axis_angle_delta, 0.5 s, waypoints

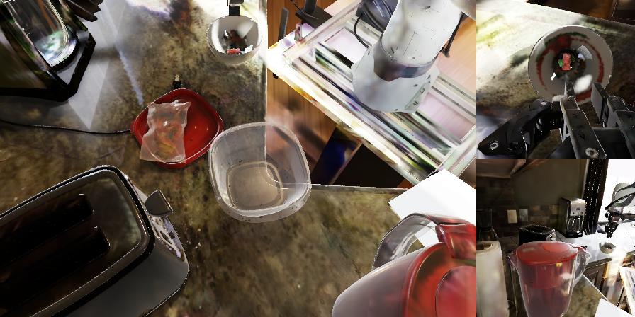R 235 -269 138, 1 1 -100, 57 82 1, 24. Camera 590 139 554, -30 -33 -89, -74 67 0

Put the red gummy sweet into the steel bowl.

position: -0.2 -0.3 -0.1; rotation: -0.24 0.91 -0.33 0.9; gripper: 2.5
